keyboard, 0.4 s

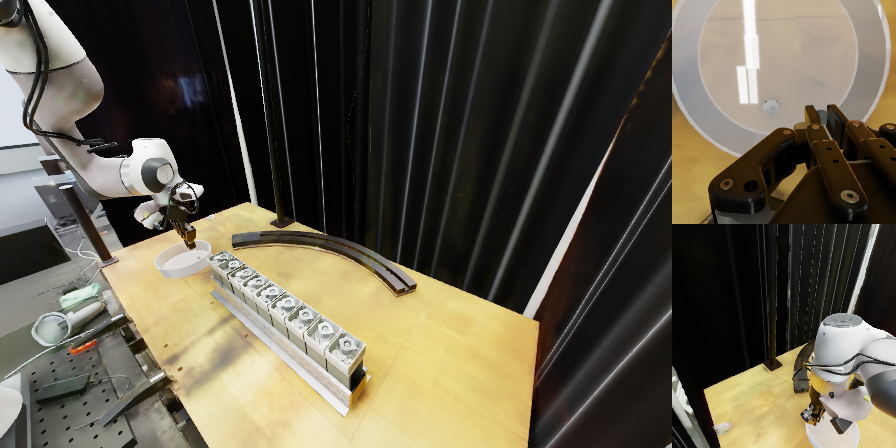R -512 453 697, 1 100 2, -78 -1 63, 14. Camera 501, -1 48 87, 100 2 0

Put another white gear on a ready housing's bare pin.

> d47 r71 s38 x14
